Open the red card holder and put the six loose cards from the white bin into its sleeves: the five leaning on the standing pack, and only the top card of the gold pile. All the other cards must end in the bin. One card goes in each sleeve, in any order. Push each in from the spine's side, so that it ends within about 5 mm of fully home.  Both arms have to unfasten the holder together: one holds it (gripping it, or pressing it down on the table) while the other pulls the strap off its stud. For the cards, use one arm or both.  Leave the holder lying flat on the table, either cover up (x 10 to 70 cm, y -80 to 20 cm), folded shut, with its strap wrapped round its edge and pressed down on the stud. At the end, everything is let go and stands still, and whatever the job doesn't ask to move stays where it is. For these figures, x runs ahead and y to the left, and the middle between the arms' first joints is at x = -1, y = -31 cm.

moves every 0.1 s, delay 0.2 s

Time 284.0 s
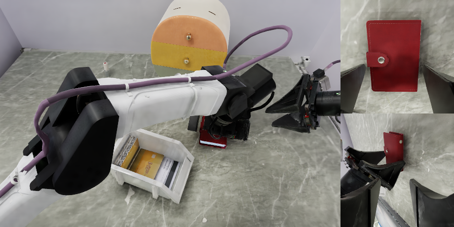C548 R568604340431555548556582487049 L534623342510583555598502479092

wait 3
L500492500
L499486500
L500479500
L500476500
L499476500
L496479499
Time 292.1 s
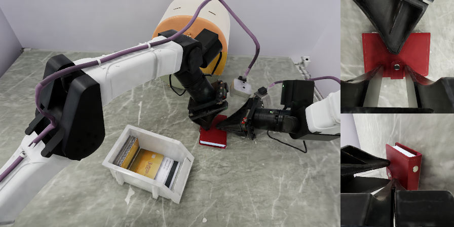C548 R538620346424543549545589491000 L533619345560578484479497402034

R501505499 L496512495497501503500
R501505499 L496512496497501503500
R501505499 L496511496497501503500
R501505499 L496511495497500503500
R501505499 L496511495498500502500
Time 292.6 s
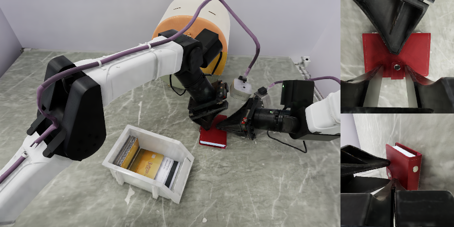C548 R538620346424543549545589491000 L533619345560578484479496402034

R501504499 L496511495498500502500
R501504499 L496510495498501502500
R501504499 L496510496497500503500
R501504499 L496510496497500503500
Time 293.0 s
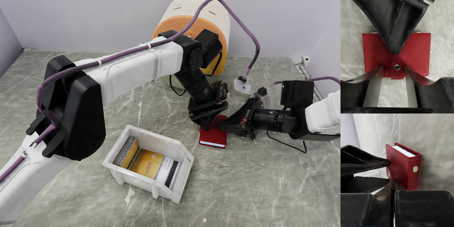C548 R538621346424543549545589491000 L533620345560578484479497402034

R501504499 L496510496497500503500
R501504499 L496510496497500502500
R501504499 L496510496497500502500
R501504499 L496510496498500502500
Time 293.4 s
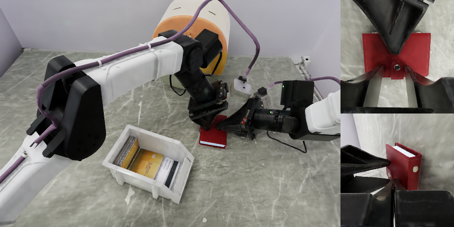C548 R538621346424543549545589491000 L533620345560578484479496402034

R501504499 L496509496498500502500
R501504499 L496509496498500502500
R501504499 L496509496498500503500
R501503499 L496509496498500503500
R501503499 L496509496498500503494
R501503499 L497508497498500502494
R501503499 L497509496498500503488
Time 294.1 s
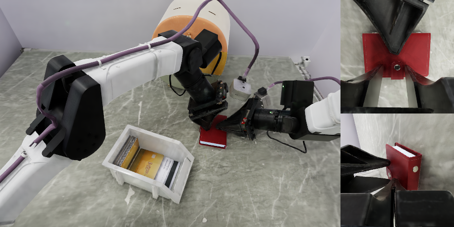C548 R538621346424543549545589491000 L533620345560578484479496402033

R501504499 L497509496498500503488
R501504499 L497508496498500503488
R501504499 L497508499500500503488
R501504499 L498508500500500502488
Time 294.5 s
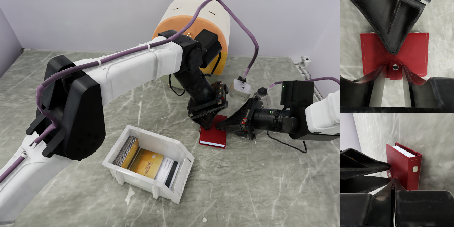C548 R538621346424543549544589490000 L533620345560578482478495403023

R501503499 L498509501501499502489
R501504499 L498508502501499502490
R501503499 L498509501501499503494
R501503498 L497509501500499503494
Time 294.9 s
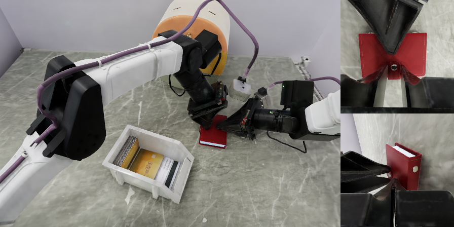C548 R538621346424543549545589490000 L533620344560578482478494403019

R501503499 L497509501500499503494
R501503499 L498509501501499503504
R501503499 L498508502
R501503499 L498508502
R501503499 L498508501
R501503499 L498508501
R501503499 L498508501
R501503499 L497509501
R501503499 L497509501
R501503499 L497509501
R501503499 L497509501
R501503499 L497509501
R501503499 L497509501
R501503499 L498503501500498498500
R501503499 L500497501499497494500
R501503499 L500496501499495490500
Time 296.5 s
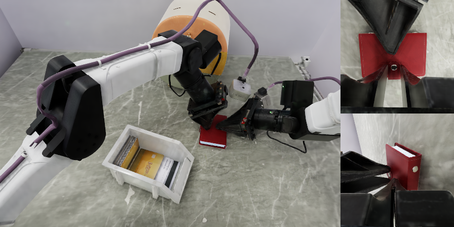C548 R538621346424543549545589490000 L533620344560577482478494403019

R501503499 L500495502499494488500
R501503499 L500494503498493486500
R501503499 L500493503498493485500
R501503499 L499492503497494484500
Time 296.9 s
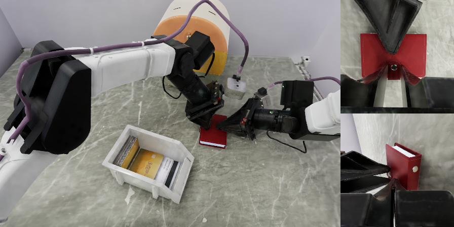C548 R538621346424543549545589490000 L533619344569570483481496402019

R501503499 L499491502497495483500
R501503499 L498490502497496483500
R501503499 L499489502497497483500
R501503499 L498488502497497483500
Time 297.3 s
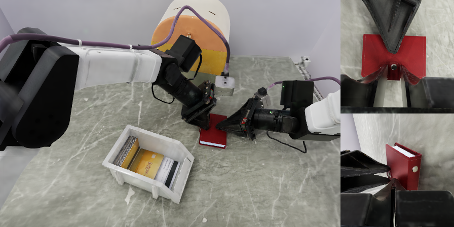C548 R538621346424543549545589490000 L533619344580557484483496402019

R501503499 L497488502497497483500
R501503499 L496487502498497484500
R501503499 L496486502498497485500
R501503499 L496486502497497486500
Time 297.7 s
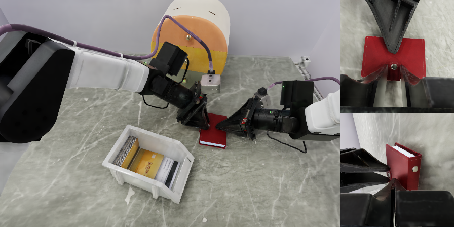C548 R538621346424543549545589490000 L532618344589542482482497402019

R501503499 L495485502497497487500
R501503499 L496485502497497491500
R501503499 L497486501497498495500
R501503499 L497486501497498497500
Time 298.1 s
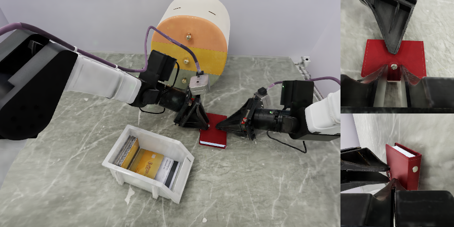C548 R538621346424543549544589490000 L532618344594529483482498402019

R501503499 L497488500497498499500
R501504499 L497488500497498499500
R501503499 L497488500497499499500
R501503499 L497488500497499499500
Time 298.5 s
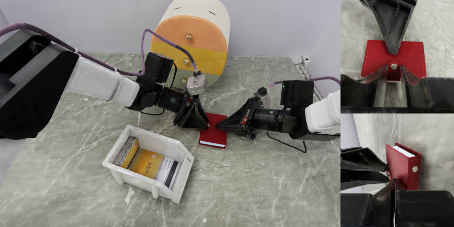C548 R538621346424543549544589490000 L532618345594528483483498401019

R502503499 L498488500
R501504499 L498489500
R501504499 L498489500
R501504499 L498489500
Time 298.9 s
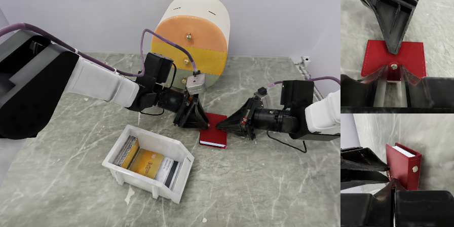C548 R538621346424543549544589490000 L531618345595528484484496401019

R502504499 L499490500
R502504499 L499490500
R503504499 L500490501
R503504499 L501491501
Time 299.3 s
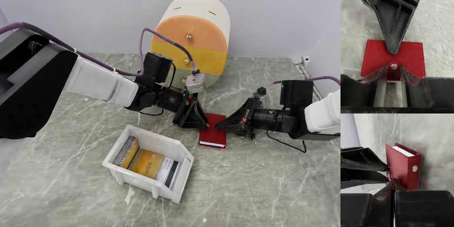C548 R537620346424543548544589491000 L531617344595528484485494401019

R504504500 L501491501503501498500
R505504500 L502491502504501498500
R505504500 L502492502504501498500
R506504501499502498500 L503492502504501498500
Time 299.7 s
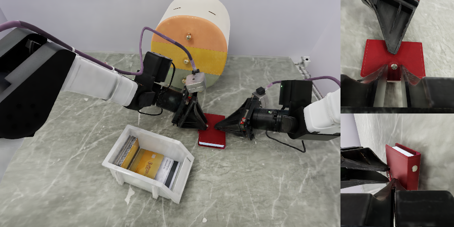C548 R537620345423543548544589491000 L530617344594529483485492401019

R506505501500502498500 L503493502504501498500
R506504501500502498500 L503493502504501498500
R506504501500502498500 L503493502504501498500
R506505501499502498500 L503493502504501498500
R506505501499502498500 L503493502504501498500
R506505501499502498500 L503493502503501498500
R506505501499502498500 L503493502503501498500
R506505501499502498500 L503493503503501498500
R506505501499502498500 L503494502503501498500
R506505501499502498500 L503494502503501498500
R506505501499502498500 L502494503503501498500
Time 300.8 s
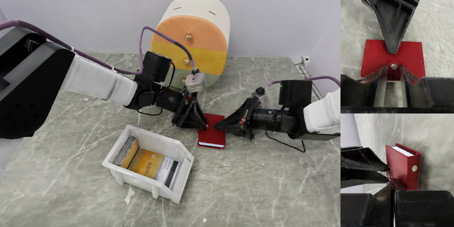C548 R537620345423543548544589491000 L530617344594529483485492401019

R506505501499502498500 L502494502503501498500
R506505501499502498500 L503494502503500498500
R506505501499502498500 L502494503502500498500
R506505501499502498500 L502494503
R506505501499502498500 L502494502
R506505501499502498508 L497492502502499499508
R506505501499502498500 L491490502
R506505501499502498500 L486491503501497499500
R506505501499503498500 L482493504500496500500
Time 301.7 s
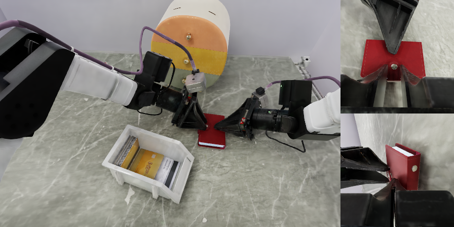C548 R537620345423542548544589491000 L530617344594529483485493401020

R504496502502502498500 L480500505498495501500
R502484503505500500500 L478513506495494503500
R505484502504500498500 L478540502490493508500
R509485500502499497500 L477559498485492511500
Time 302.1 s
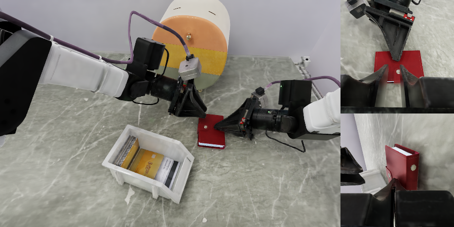C548 R537620345423543547544589491000 L528602347597521485484504401017

R513485499500499496500 L478565498484492513500
R516485498499498495500 L480565498484492512500
R519485497500498496500 L483561498485493512523
R524485498502499497500 L485560496485493512523
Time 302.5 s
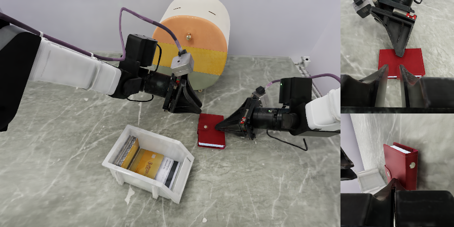C548 R538620344424548545548587489000 L524604348597521486485503401017

R527484499504499498500 L487560495485494512517
R529484500505499498500 L487560495485494512500
R529484501505499497500 L488552496487494511500
R529485501505499497500 L489545497488493510500
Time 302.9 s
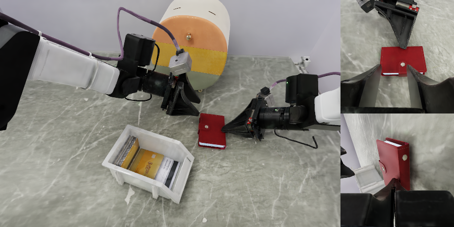C548 R543620342426552543551585486000 L524604348597521487486502401040

R521487502506499497500 L490537498490494509500
R512486505508498499500 L492528500492494508500
R504484510509498501500 L494525501485487507500
R501484512510498502500 L495523502477480507500
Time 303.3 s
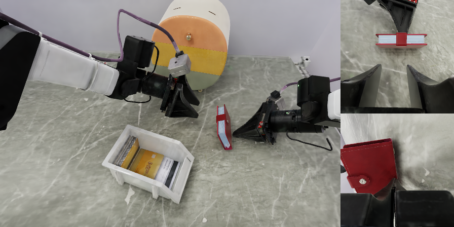C548 R550623340430558541556581482000 L523605347597522486486501401040

R500485513510499503500 L496522503469472507500
R499487513509499503500 L498519506465468506500
R497489513509498503500 L501516508464465506495
R496489513510498503500 L502516508463463505495
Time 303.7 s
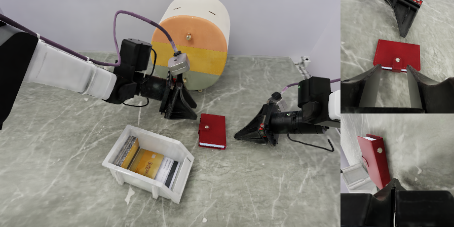C548 R551625340431560541558579482000 L521606347597523496500482402040

R494487513510498504500 L504517506462463505495
R493487513510498504500 L504519505461462505500
R493487511509499504500 L502521507461462505500
R493488510508499504500 L499523508461461505500
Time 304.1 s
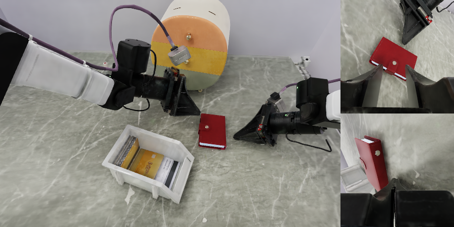C548 R550626341431560542559579484000 L523604348595527515526455414035

R492488509507499504500 L497527507460461505495
R492489508506499504500 L495531505460461506495
R491489507505500504500 L494538504462464506495
R491489507505500504500 L493542503466467507500
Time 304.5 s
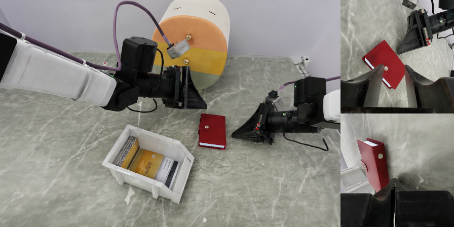C548 R549625342431559543559579486000 L525602349589534531546433441030

R491490506504500504500 L492545503469469507495
R491490505504500505500 L491546503471470507500
R493490505504500505500 L492541503478476507500
R494489504504500505500 L492537503484482507500
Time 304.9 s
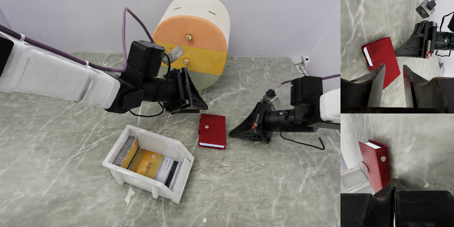C548 R548625343432559543560579487000 L525606349580544540557423472025

R495490504504499505500 L492534503490487507500
R495489503504499505500 L492532503493490507500
R495489503504499504500 L493531503494491507500
R495490503504499504500 L493531502494492507500
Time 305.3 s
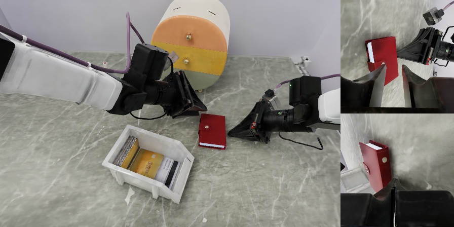C548 R547625343432559543559579486000 L525607349577548543559421483025

R496490503504499504500 L494531501495493507500
R497490503503499504500 L494529500495495507500
R498491503503499503500 L495525500496496506500
R498491503503499503500 L495517500497498504500
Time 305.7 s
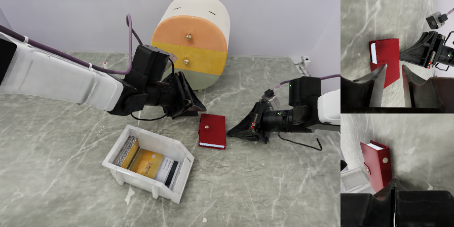C548 R547625343431558544559580487000 L524611350573551545562422488025

R498491503502499503500 L497506501
R498492502502499502500
R499494502 L500497500
R500495502 L501498500
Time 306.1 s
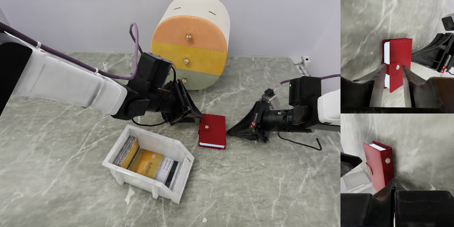C548 R546625343430556544557581488000 L523616350570556545565425492025

R501496502 L500498500
R501496502 L500498500
R501496502 L500498500
R501497502 L501498500
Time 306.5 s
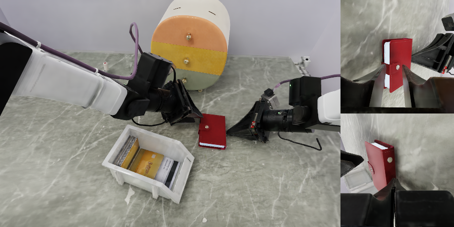C548 R546624343429555544557582488000 L523616350570556545565425492025

R501497502 L501498500
R501498502 L501498500
R501499502 L501498500
L501498500
L501498500
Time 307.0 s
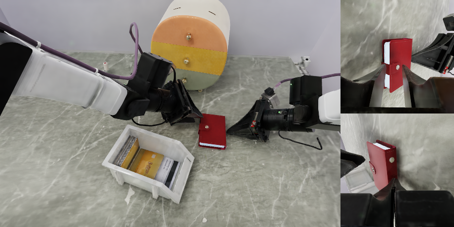C548 R546623343429555544557582489000 L523616349570556545565425492025

hold
R501493503502500500504 L501494498510509506500
R501486505505500499500 L501490496518517513500
R501481506507500499500 L501487495526524519500
R500478507508500499500 L502481493529529522500
R495485503503500502500 L506474494531532521506
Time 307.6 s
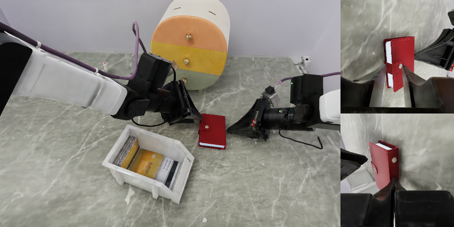C548 R546620344430554546557582492000 L522617349569558543570432478025

R490493500498499505500 L507471494532534520506
R485498497495498508500 L507471494531536519507
R481500496493497510500 L507474494529537518500
R479503497495497509500 L508477493527538518505
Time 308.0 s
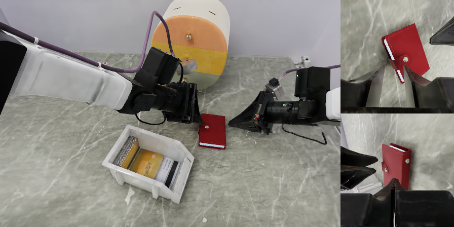C548 R545616345429551548556583494000 L523616347570561537568456442031

R478507499496498507500 L508480492526539517500
R478511500497499506500 L507487490524539518500
R478514500497500505500 L506494489523538519500
R484516499497500504500 L505502489515534515500
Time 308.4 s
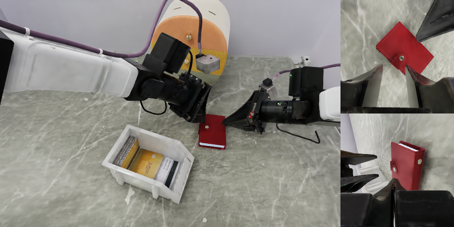C548 R539615345424547545550586494000 L526610347573562528547484413036

R490519496496501503500 L505511490508529512500
R495520495496501502500 L504516491501525510500
R496521494496501501500 L503517491498523509500
R496522494496500501500 L503514492497522507500
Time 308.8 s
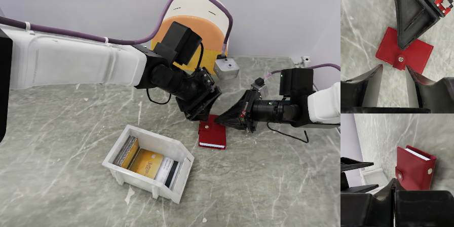C548 R536616347423544546547588495000 L528609346573567517521502402035

R496522493496500500500 L503511491497522506500
R497523493496500500500 L503511491496522506500
R497522492495500500500 L501511491495521506500
R497520492495500500500 L498510491495515505500
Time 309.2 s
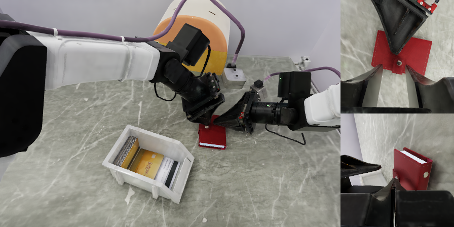C548 R535618347423543546547588496000 L532612345571570503501503400035

R497518492495500500500 L493508489495510504500
R497517492496500500500 L491505489495505504500
R497516491496500500500 L493502493495503502500
R498515492496500500500 L495501495496502502500
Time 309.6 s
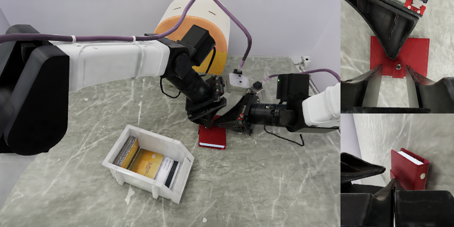C548 R535619347423543546547588495000 L532614344569572494488503401035

R499509495497500500500 L496500496496501501500
R500510495496500499500 L497500498497501501500
R500509495496500499500 L497501499
R500509495496501498500 L498502500
